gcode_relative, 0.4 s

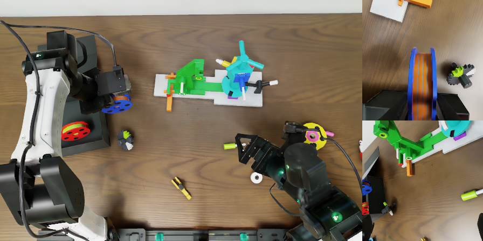R 228 -118 212, 69 41 -59, -11 -75 -65, 91. L 358 239 179, 14 -35 -93, -97 -24 -6, 21. Camera 42 40 915, 33 2 -94, 0 -100 -2

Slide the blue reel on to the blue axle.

T1 G91 G1 X-17.3 Y34.2 Z5.1 A15.1 B4.3 C-1.9 S91.8
T2 G91 G1 X-26.1 Y-49.6 Z6.6 A-14.9 B3.4 C2.5 S0.0
